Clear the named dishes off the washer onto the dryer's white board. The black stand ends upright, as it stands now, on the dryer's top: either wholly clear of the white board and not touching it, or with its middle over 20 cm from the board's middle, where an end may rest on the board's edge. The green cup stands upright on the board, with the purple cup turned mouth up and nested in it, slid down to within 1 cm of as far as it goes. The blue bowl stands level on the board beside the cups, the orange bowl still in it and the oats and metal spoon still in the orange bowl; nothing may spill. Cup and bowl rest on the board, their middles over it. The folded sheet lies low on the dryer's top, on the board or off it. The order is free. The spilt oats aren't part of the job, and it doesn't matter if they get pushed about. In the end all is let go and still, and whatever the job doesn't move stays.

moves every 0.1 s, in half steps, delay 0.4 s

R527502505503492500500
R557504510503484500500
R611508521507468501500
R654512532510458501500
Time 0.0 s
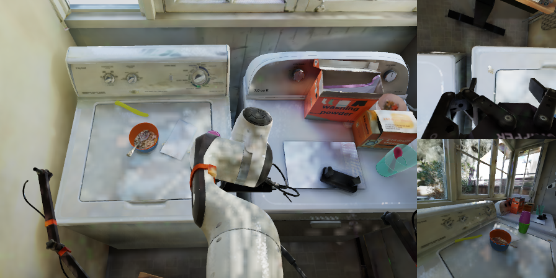C564 R518726317487598483401486497085e510615219

R685514540513450500500
R696516544511446499500
R699516547511442499500
R698516548513440498500
R698516551513440498500
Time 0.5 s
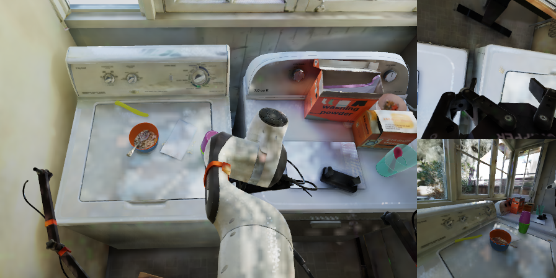C564 R536728319489598486403486478085e512615223

R698516551511440496500
R698518551511442496500
R697520553510442498500
R683524551510448498500
R669528552508452499500
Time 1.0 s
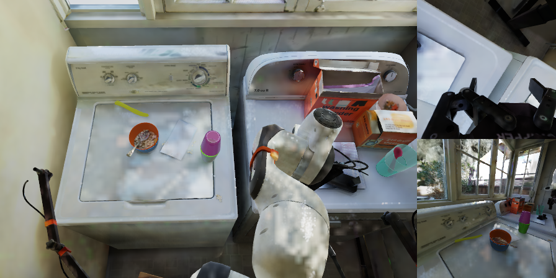C564 R571730325493599492418490444085e520618236

R656534549508456499500
R650536549508458499500
R648538548510460498500
R648540548510462498500
R630534545508466497500
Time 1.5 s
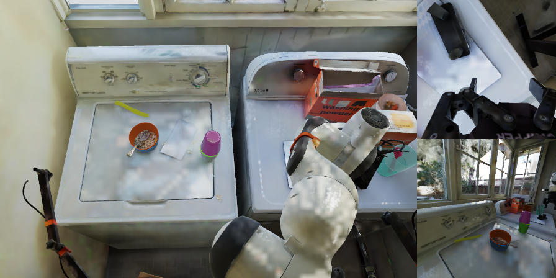C564 R604735330497600495440494420085e530625251

R614530542507470498500
R574518537506480500500
R544506532507488501500
R519498524506494502500
R508492518506496502500
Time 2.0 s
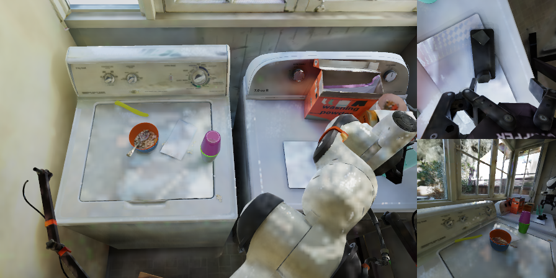C564 R628742334500600498459498409085e541634261

R504490514
R504490511
R505492507
R503496503
hold
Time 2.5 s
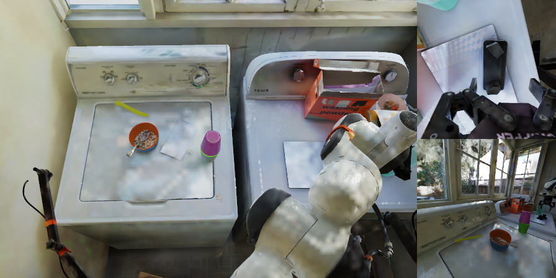C564 R632744337500600499464499407085e545639265

hold
hold
hold
hold
hold
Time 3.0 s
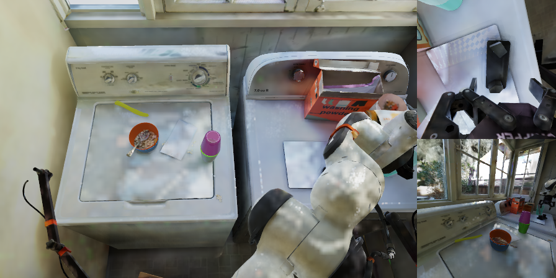C564 R633743338499600501464501407085e545639264

hold
R497528500
R496558502497502500500
R495590503
R498610506
R502610507
R503600503
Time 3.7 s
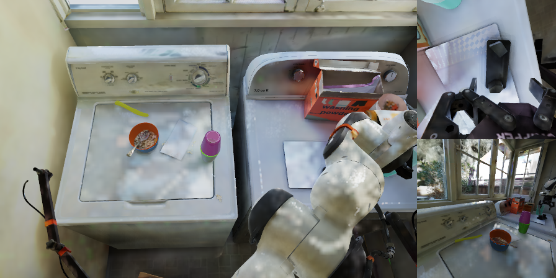C564 R632745338498600500464500407085e546641266

R503578500
R501560498504502495500
R500546497504502495500
R498538496504500495500
R498526496
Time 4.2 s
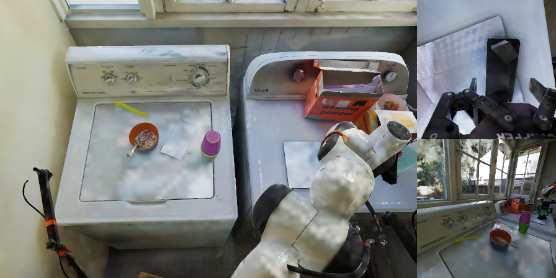C564 R632764339497600498464497407085e549647270

R498514496
R498506499
hold
R498500499505500497460
R500500497505500497460
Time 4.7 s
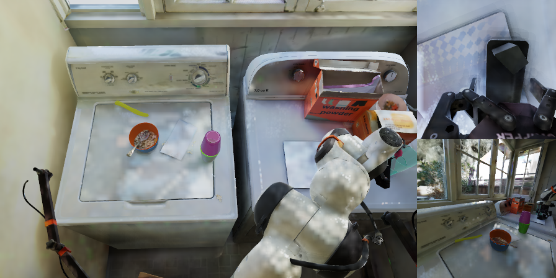C564 R632771338498600498464497407085e551650272

R498500496504500498460
R497498495501500498460
R492492493500500500460
R491492492500500500460
R491492492500500500460
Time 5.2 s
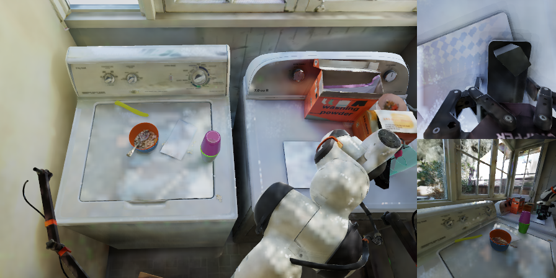C564 R632771339499600500464500407064e551650272

R491492492500500500460
R492492493
R491492495
R493492496
R496492499
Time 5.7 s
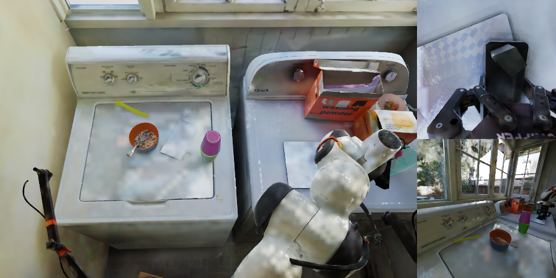C564 R632771339499600500464500407061e551650272

R498494499
R502496501
hold
hold
hold
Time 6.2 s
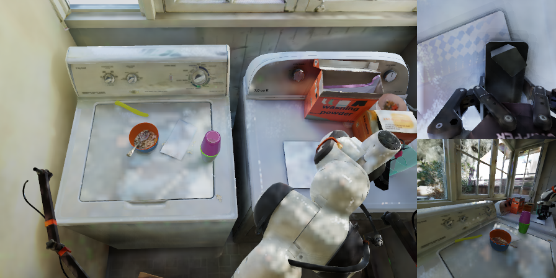C564 R631771338499600500464500407061e550649271

R502476501
R502452501
R484426515498508499490
R468408525497518500490
R429426552496538502490
R398450576493556502490
R378480593493566502490
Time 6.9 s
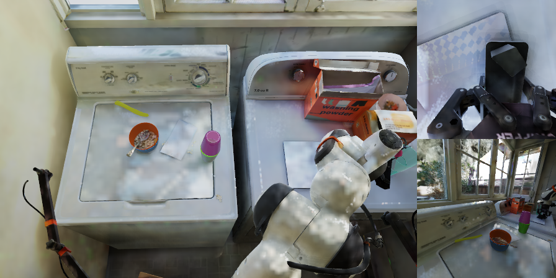C564 R632766340500600502463502407061e548647270

R370498599493572502490
R374506601493574502490
R381506599493578502490
R389506602493578502490
R394506609494578500490
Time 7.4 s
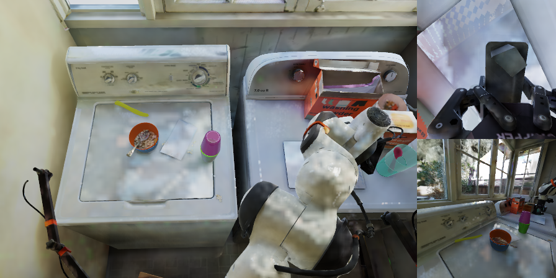C564 R613756356500600503438502422061e540643272

R395508616494578500490
R394510620494578500490
R399516618494576500490
R405520617494572500490
R437542589493554499490
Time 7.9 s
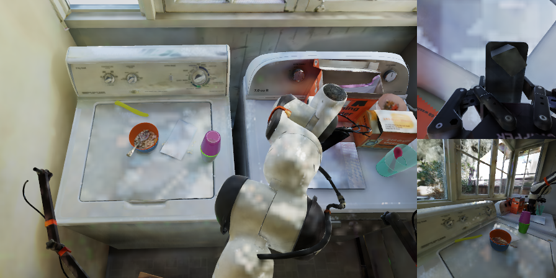C564 R587755374500600503409501458061e530645279

R466562561494538498490
R497574534494522498490
R510576519494514498490
R517566517497510497490
R514554517498508499490
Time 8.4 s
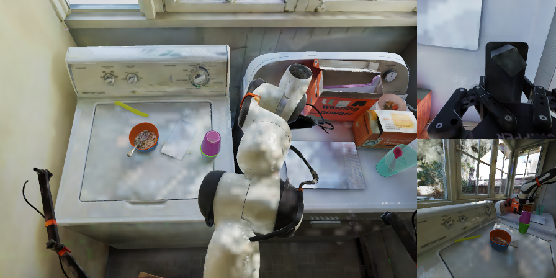C564 R568758392499600503400499494061e523653286

R513536519498506499490
R510524519
R510514519
R508512518
R508512515
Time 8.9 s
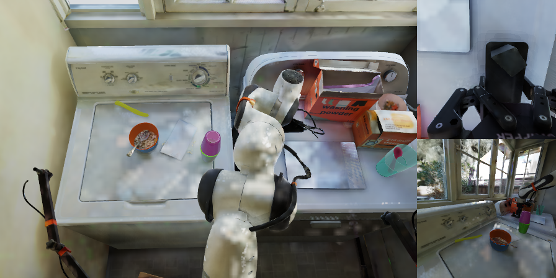C564 R568768392499600500400499498061e523659290

R508512515
R508512512
R505506510
R502500507
R500494503
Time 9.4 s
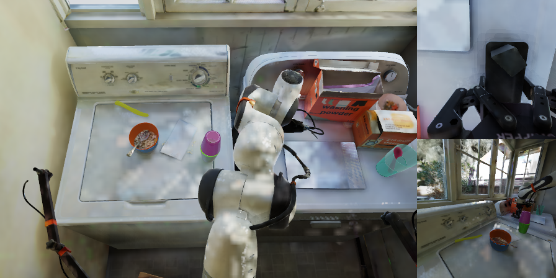C564 R568769393500600500400500499061e523661291

R498492499
R500494497
R498498496
R498500496
R498500496
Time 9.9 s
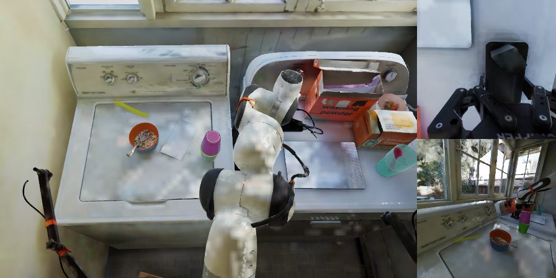C564 R569770395500600500400500501061e524663292

R498500496
R498500496
R498500496
R498500496
R498500496
R498500496
R498500496
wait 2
R498496499
R497496500
R497496500
R497500500
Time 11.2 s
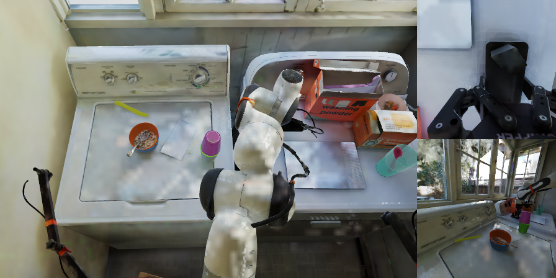C564 R569771394500600499400500501061e524663292

R497504500
R497508500
R499508502
R497508503503500500524
R499508504503500500524
R499506504503498500524
R500504506503498500517
R500504506503498500508
R500506506
R499476504
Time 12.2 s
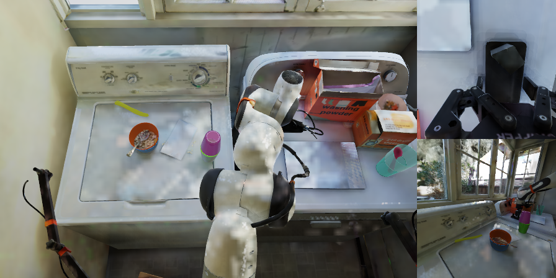C564 R569771393500600499400500501077e524663292

R500448503
R498406499
R497374492503496503500
R479370463518482516500
R464378435533470526500
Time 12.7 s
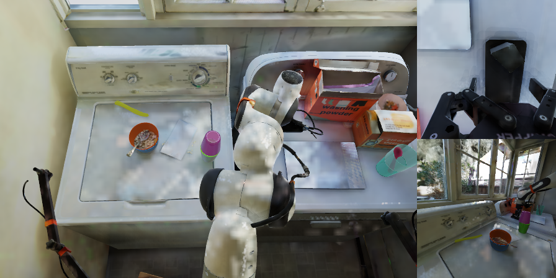C564 R569770395500600501400500501085e524661291

R446406406550458540500
R434426386560452546500
R431442375563450546500
R448462398548464530500
R449462403549462529500
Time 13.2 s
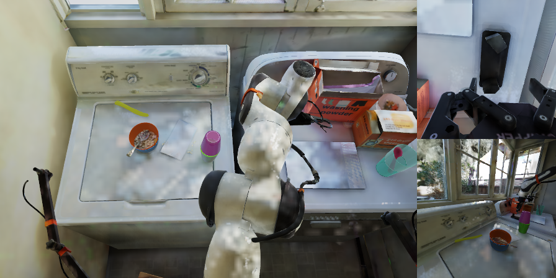C564 R565748394488598517401490488085e525647281

R441456410556458533500
R432448407567450542500
R431444402573448547500
R434440404576448549500
R428456418574454545500
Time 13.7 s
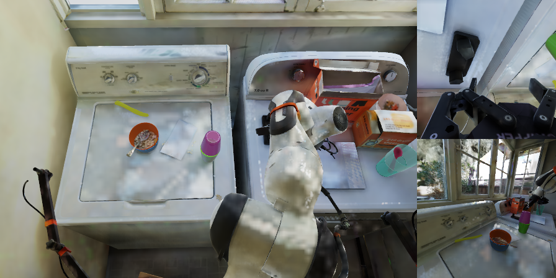C564 R554740376455579541414475456085e530631262

R423470434574460542500
R417496458567470536500
R417516477559478532500
R430530493550486527500
R439532500543490524500
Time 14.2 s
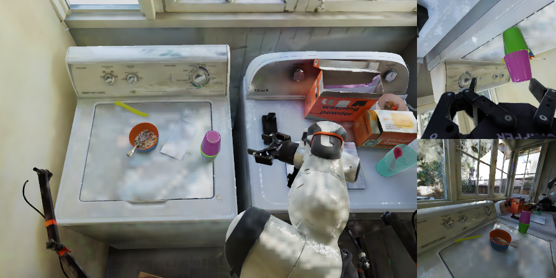C564 R539732358422539549441481421085e536628255

R471520507531494516500
R494506510519498511500
R512494513512500508500
R520486514508500507500
R521486513508500507500
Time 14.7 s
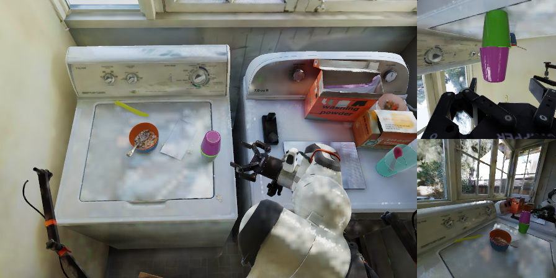C564 R523738353413513547452497412085e541633258

R518486513506500505500
R516492511505500504500
R511500509
R505504507
R500506503
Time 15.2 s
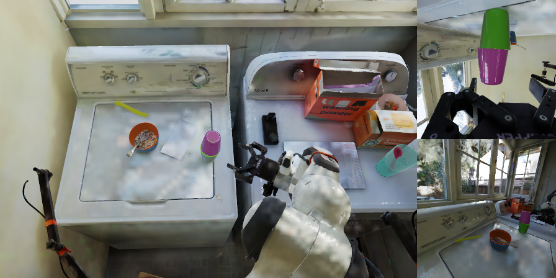C564 R523737353413510548452500412085e543635260

R499504502
hold
hold
hold
hold
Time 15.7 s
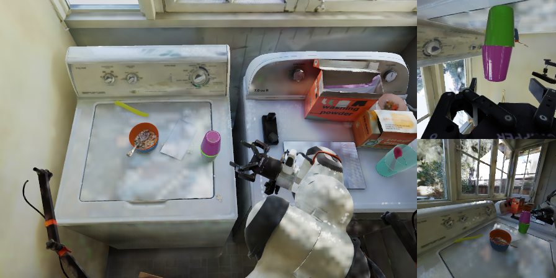C564 R525737354413508548452500412085e544636261

hold
R479500509502500501500
R461504521502500504500
R442508534
R429516540500500506500
R428522541
R432526542499500502500
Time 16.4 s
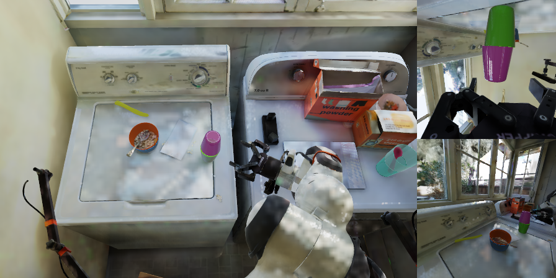C564 R523737356412507548452500412085e544637262

R443528538
R453526536
R459526533
R460526531
R464532527
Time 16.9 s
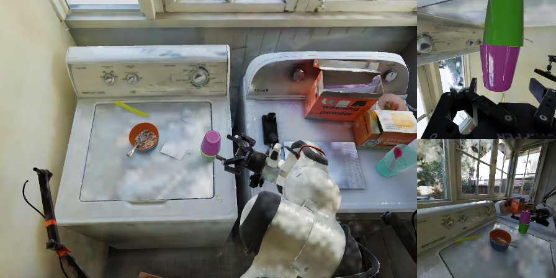C564 R510737362412501547453499412085e542638265

R466538524
R477544517
R487546512
R497540510
R501530508
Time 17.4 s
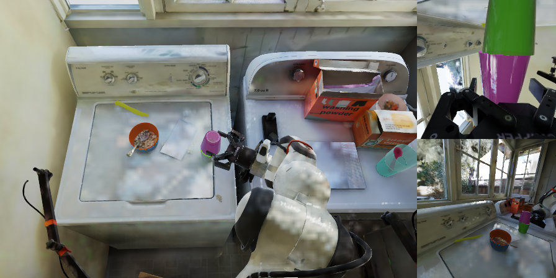C564 R502739366412501547453499412085e541640269

R501522508
R501516508
R501514508498504496460
R501516508498504496460
R499514504497502497460
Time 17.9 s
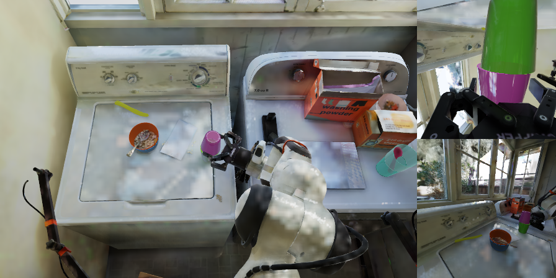C564 R501743367412501547453499412085e541642271

R496510502498500499460
R497510500498500499460
R497510500498500499460
R497510500498500499460
R497510500
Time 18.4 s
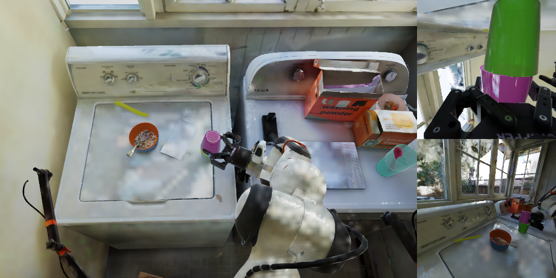C564 R501744368412502548452499412072e541642271

R498510499
R498510499
R498510499
R498510499
R498510499
R498510499
R498510499
R498510499
R498510499
R500510497
R500510497
R500488497
R500464497
R500438497490500502490
R500412497484500507490
R501410493452502525490
R500420487424502540490
R500436482402502553490
R500450479391504559490
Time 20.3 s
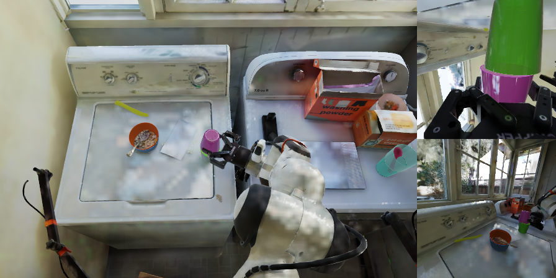C564 R501741369412502548452496412072e540641270

R498456477387504564490
R498458477385504567490
R500456479385504567490
R500454479385504567490
R500454479385504567490
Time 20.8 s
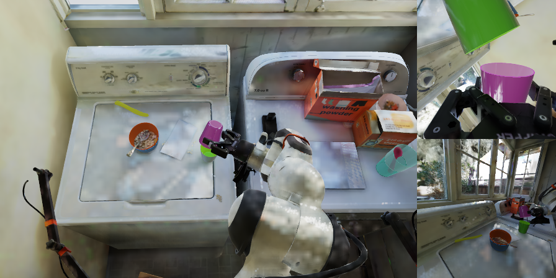C564 R501733370412503548461437433072e537637267

R500458479383502569490
R500464479383502569490
R500470479383502569490
R500474479385502570490
R500478479385502570490
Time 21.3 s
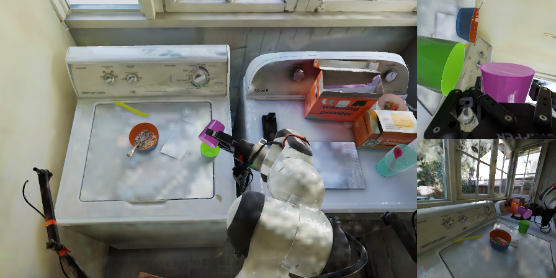C564 R500731369412503548495400497072e537636266

R500480479384502571490
R501480480384500571490
R503482481388500570490
R504484483392500568490
R504494483419500554490
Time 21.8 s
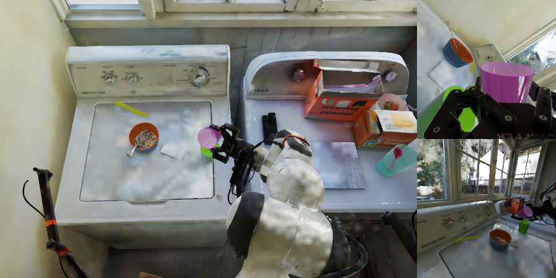C564 R500731368412503548532430564072e537636266

R504506483445500540490
R503502484469500526490
R505494485482500518490
R505484488490500515490
R506476490495500512490
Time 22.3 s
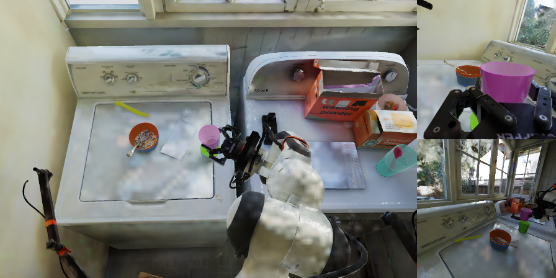C564 R500733368412503548547490587072e537636266

R506474490497498510490
R506474490497498510490
R508476491498498509490
R507482492
R505488494
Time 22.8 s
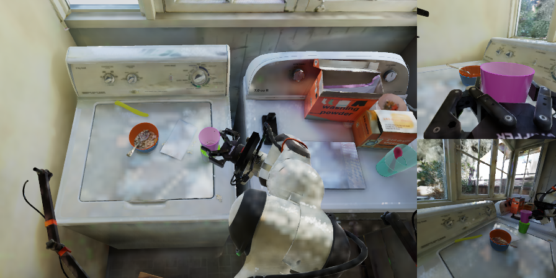C564 R500735367412502548548498588072e538637267

R501492496
R498494496
R498496496
R497498495
R497502495
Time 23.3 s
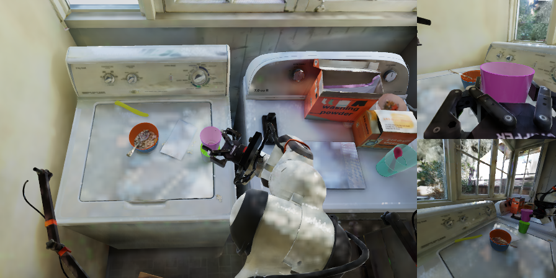C564 R501733367412499548548501588072e538637267

R497504495
R497504495
R497502497
hold
hold
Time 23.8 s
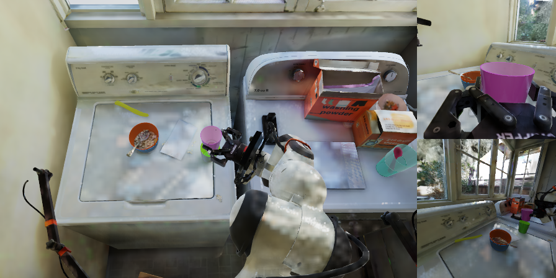C564 R501732367412499547547500588072e538637267

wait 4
R502516501
R500530503
R499544504
R498556506501502498490
R498562509
R499564510
R500558513
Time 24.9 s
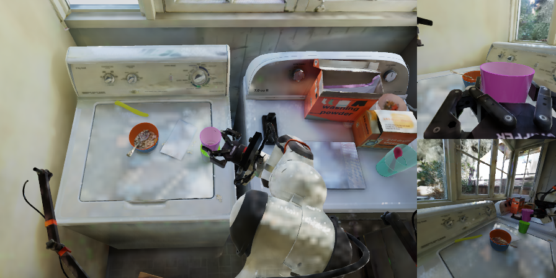C564 R500733366412499547547501588072e538637267

R503554515
R504550520
R504548520
R504540520
R504532517
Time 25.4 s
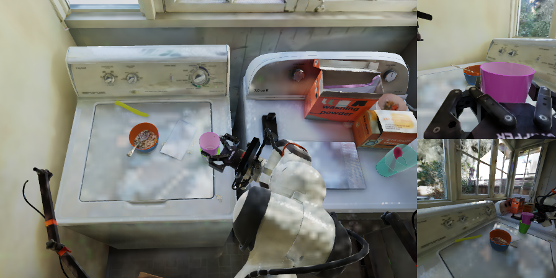C564 R499740364412499547547501588072e540640269

R504526517503500497514
R504522517503500497514
R504522517503500497514
R503522515503500497508
R501520511
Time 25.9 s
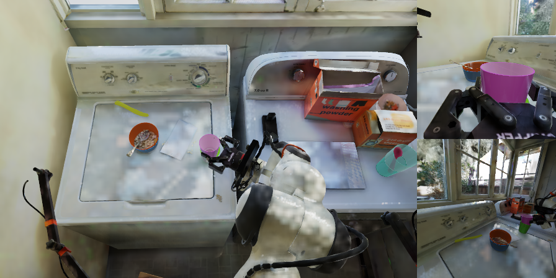C564 R500743365412499548548501588072e542643271

R499518507
R498512506
R497506503
hold
R501496498
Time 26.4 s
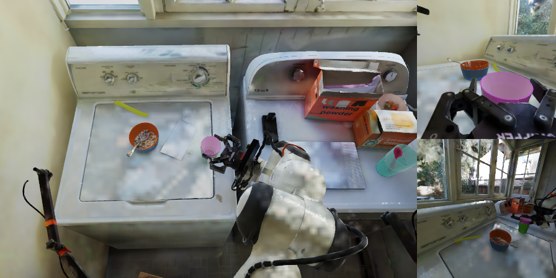C564 R500745366412499548548500588085e542644272

R501496498
R503496497
R500496497
R500494497
R500494497
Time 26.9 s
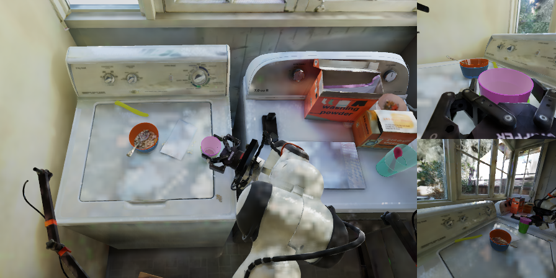C564 R500747367412500548548499588085e542646274

R500494497
R500494497
R500494497
R500496497
R500496497
R498498496
R498498496
R498498496
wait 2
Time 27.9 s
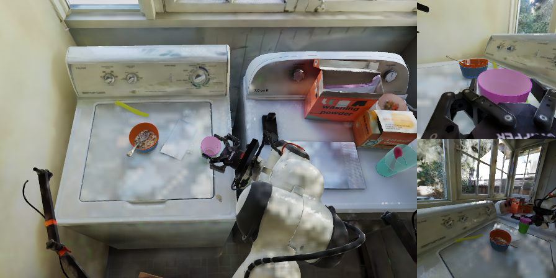C564 R500746367412500548548499588085e542645273

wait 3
R512508495493500489500
R525516490487500478500
R533524483480500467500
R534524482477500462500
R517526486479500463500
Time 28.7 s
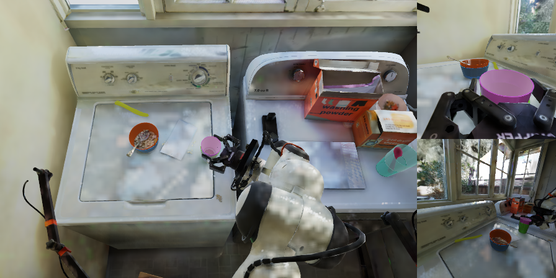C564 R500746366412500548548499588085e541644272

R502528491480500465500
R486532498483498470500
R477536502485498474500
R478538505485498477500
R479538506487498478500
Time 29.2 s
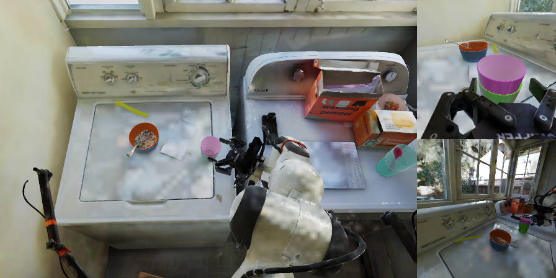C564 R506751364415524547548500588085e537639269

R486528504492500485500
R493516502495500490500
R500510500
R503506500
R502506501498500499460
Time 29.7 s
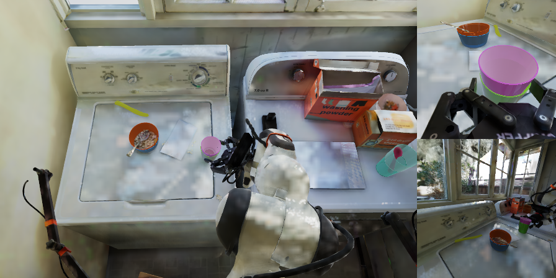C564 R502757365419539544548501588085e532636269

R502504501498500499460
R499504502498500499460
R499504502498498499460
R499504502498498499460
R499504502500498500460
